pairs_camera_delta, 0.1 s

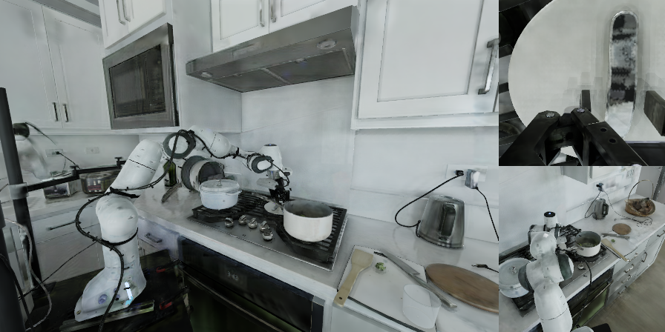R 180 214 1049, 20 94 27, -60 -10 79, 50. Camera 459, -1 -99 -16

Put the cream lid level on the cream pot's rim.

position x=+4 y=-1 z=+4 rotation rx=+1.9 ry=-0.5 rz=-0.6
